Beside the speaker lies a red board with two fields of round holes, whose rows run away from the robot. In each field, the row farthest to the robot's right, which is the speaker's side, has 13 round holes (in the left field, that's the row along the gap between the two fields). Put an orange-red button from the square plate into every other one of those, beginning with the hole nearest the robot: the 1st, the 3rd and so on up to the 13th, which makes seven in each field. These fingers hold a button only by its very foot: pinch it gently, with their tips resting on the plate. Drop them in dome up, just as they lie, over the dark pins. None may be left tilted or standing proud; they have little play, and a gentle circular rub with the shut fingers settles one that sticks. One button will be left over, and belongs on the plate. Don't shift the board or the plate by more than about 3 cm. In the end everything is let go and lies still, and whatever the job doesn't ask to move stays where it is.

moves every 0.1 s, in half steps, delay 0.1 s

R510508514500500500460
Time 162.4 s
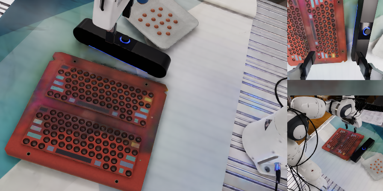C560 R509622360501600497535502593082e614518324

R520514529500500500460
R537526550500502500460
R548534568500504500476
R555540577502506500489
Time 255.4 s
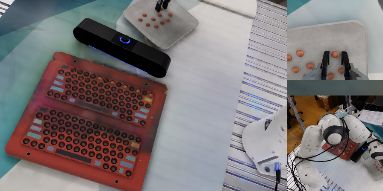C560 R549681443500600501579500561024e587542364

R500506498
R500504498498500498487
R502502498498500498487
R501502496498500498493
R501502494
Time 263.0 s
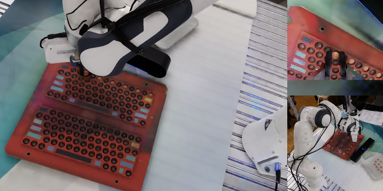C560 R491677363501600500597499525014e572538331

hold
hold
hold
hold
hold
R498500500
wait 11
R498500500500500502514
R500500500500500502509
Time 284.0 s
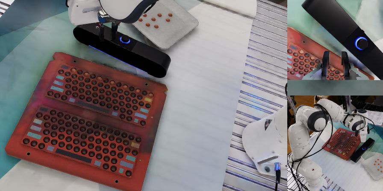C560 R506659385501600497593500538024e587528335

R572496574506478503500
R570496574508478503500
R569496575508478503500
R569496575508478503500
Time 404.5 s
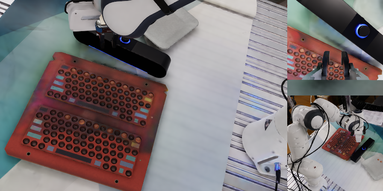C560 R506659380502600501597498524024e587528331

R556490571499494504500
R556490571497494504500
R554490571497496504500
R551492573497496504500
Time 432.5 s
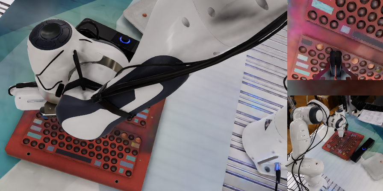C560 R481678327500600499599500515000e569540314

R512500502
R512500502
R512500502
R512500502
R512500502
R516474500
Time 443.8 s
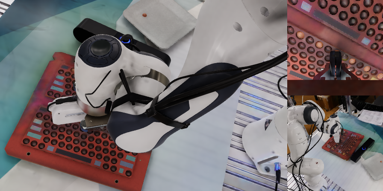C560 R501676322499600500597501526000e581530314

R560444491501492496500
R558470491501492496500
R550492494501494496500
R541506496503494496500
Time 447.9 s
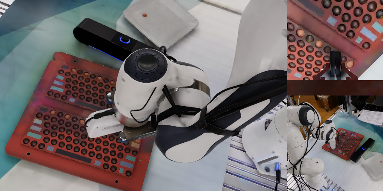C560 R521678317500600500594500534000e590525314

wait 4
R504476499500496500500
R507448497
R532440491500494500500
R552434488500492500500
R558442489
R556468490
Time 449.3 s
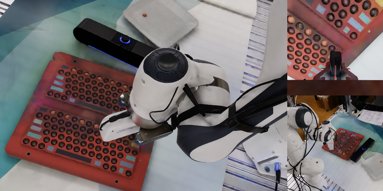C560 R529674315501600500592500539000e597522316

R513504496
R507504497
R503504496
R501504496
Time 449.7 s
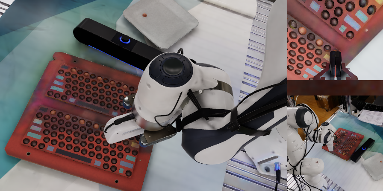C560 R531676315500600500592500540000e597522315

R501504494
R499504494
R499504494
R499508494
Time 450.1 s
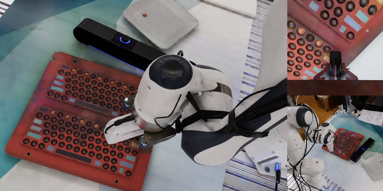C560 R531677315500600500592500539000e596523315

R499508494
R501508494
R501506494
R501506494
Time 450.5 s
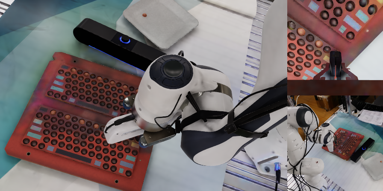C560 R531677315500600500592500539000e595523315

R501506494
R501506494
R501506494
R501506496
R502502498
R506496501
R508494503
R509492505
R506490511
R503488517
R498486516
R492484515
R488484510
R483484505
R484488498
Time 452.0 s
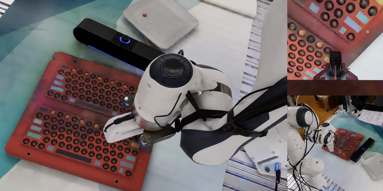C560 R530677316499600500592501539000e595523315

R485490492
R490496486
R495496481
R499498478
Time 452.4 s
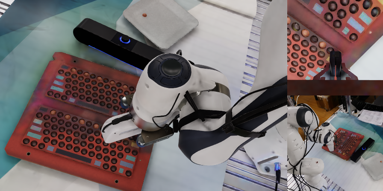C560 R529677315499600500592501539000e595523315

R503500478
R507498481
R512498486
R516498490
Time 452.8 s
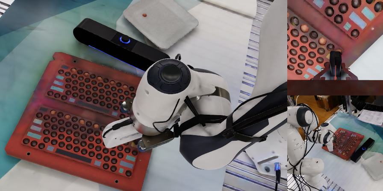C560 R529678313499600500591500541000e594523314

R521494493
R527492498
R530490505
R529490509
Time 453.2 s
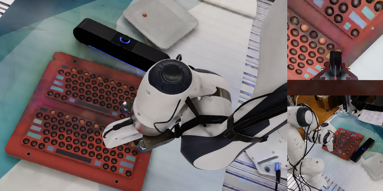C560 R530678313499600500591501541000e595523314

R526494514
R519492519
R514492524
R507488519
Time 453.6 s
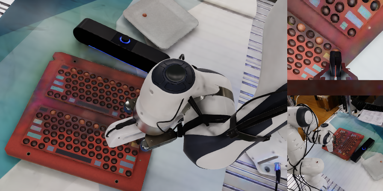C560 R531678314499600500592501540000e595523315

R502488516
R499488506
R496492499
R495492493
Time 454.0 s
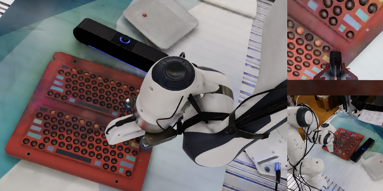C560 R531678315499600500592501539000e595523315

R496492489
R496492489
R496492489
R495492491
R495498493
R496502497
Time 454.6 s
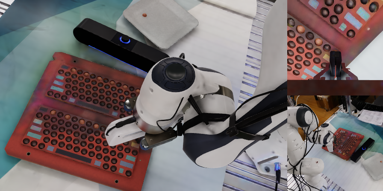C560 R531678314499600500592501540000e595523315

R498508502
R498508502
R500506502
R500504502
hold
R500500500500500500500
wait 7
R500498500
R500496500
R502470510
R505444523500496500500
R512436550500494500500
R521436574500494500500
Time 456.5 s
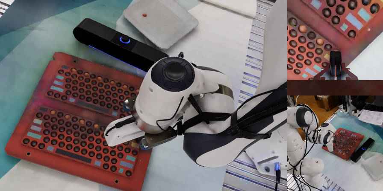C560 R530675316499600501591501542000e598522316

R530450594498492498500
R539466601498490498500
R543478602498488498500
R541484599498486498500
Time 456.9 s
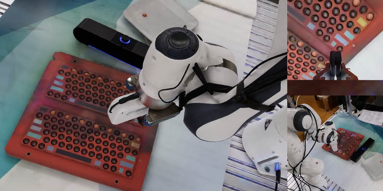C560 R532671330499600501590501544000e603520321

R540488595498486498500
R537490587498486498500
R530490565498488498500
R527500549498492500500
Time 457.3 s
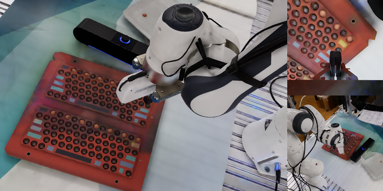C560 R536671343500600501587500549000e604520324

R523510536498494500500
R520518529
R516522527
R512522526
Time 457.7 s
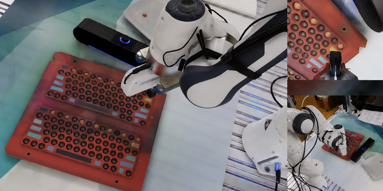C560 R538673347501600500586499550000e603520325

R509518522
R506512515
R502510510
R499508508
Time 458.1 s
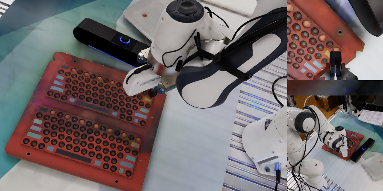C560 R539676349501600500586499550000e600521325

R499510508
R497510508
R497510508
R497510508
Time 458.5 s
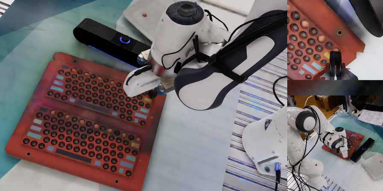C560 R540677349501600500586499550000e598522325

R496506510
R495502509
R496502510
R496502510
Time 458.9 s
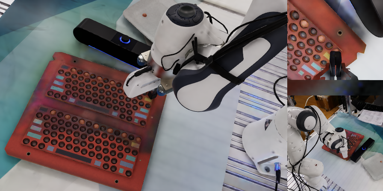C560 R540678349501600500586500550000e597522324

R496502510
R496502510
R496502510
R499502506
R499502506
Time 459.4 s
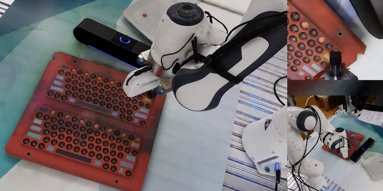C560 R539678349500600500586500551000e597522325

R499502506
R497474506
R495448507502502500500
R474440512500506500500
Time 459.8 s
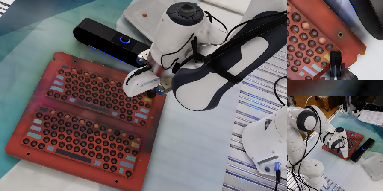C560 R538677351500600501586500552000e598522325

R459438506498508500500
R460448496496508497500
R467476491498506498500
R479500489499506496500
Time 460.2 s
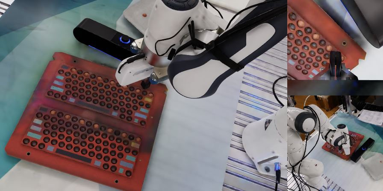C560 R532671354498600501587501549000e599521325

R487516490499506496500
R488524488499506496500
R485520490
R487514490
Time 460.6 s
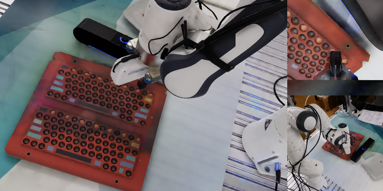C560 R530674354500600501588500547000e596523325

R491508491
R493506491
R496504489
R496504489
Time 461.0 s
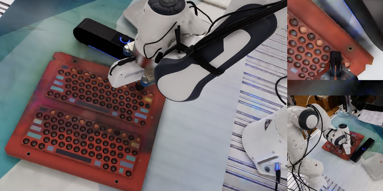C560 R530677354500600501588499547000e592524324

R497506491
R497506491
R497504493
R497502493
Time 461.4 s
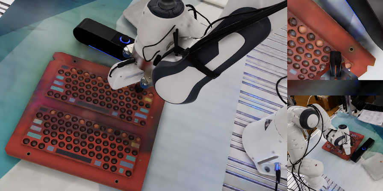C560 R530678353500600501588500547000e591525324

R499502494
R499502494
R499502494
R499502494
R499502494
R499502494
R499502494
R497476493
R495448495498502498500
R472440500498506498500
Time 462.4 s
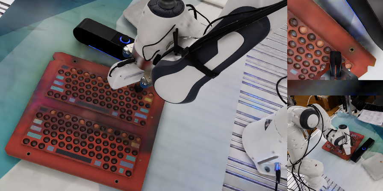C560 R529677354499600501588500547000e591524324

R455436501498508498500
R460446496498508498500
R471476493498506498500
R483500493499506496500
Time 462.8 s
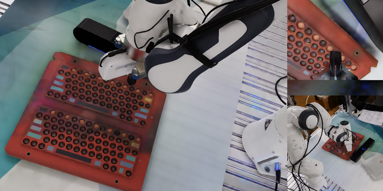C560 R522671356498600501589501545000e592524324

R489514492499506496500
R487520492499506496500
R485518490499504496500
R487512490
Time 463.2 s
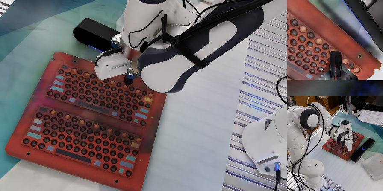C560 R521674356500600501590500543000e589525324

R491506491
R495504491
R497502491
R497504491
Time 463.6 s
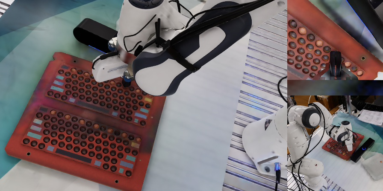C560 R520677356501600501590499543000e586527324

R497504493
R495504493
R495502493
R497502493
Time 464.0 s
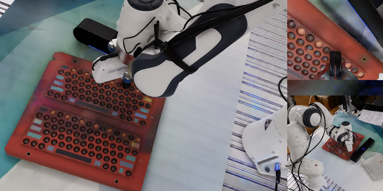C560 R520678356500600501591499542000e585528324

R497502491
R499502492
R499502492
R499502492
R499502492
R499502492
R499502492
R497476493500502500500
R495448493
R472440500500506500500
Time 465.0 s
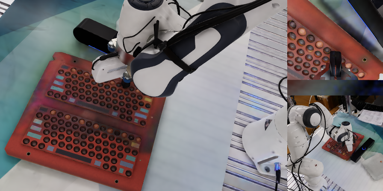C560 R519677356500600501590500543000e586527324

R457436501498508500500
R462446498498508498500
R470474497499508496500
R483496495499508496500
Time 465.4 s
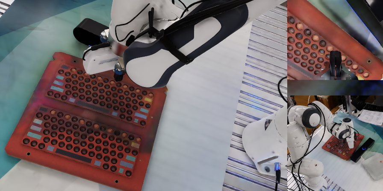C560 R512672358498600500591502540000e586527324

R487512494499506494500
R489520494499506494500
R487518492499506496500
R489512490499506496500
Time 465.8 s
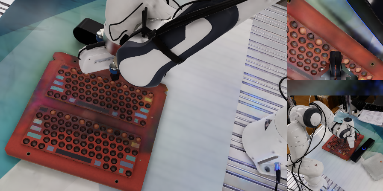C560 R511675359499600501592500539000e583529324

R493504491
R495502491
R496500489
R496502489
